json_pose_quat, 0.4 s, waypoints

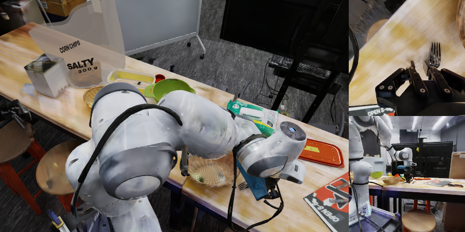R 403 -197 19, 1 0 -100, 44 90 0, 27. Camera -107 -268 828, 49 49 -72, 72 -69 2
{"arm": {"position": [0.403, -0.197, 0.019], "rotation": [0.004, 0.225, 0.974, -0.001], "gripper": 0.027}}

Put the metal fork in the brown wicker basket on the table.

{"arm": {"position": [0.453, -0.181, 0.038], "rotation": [-0.002, 0.238, 0.971, -0.001]}}
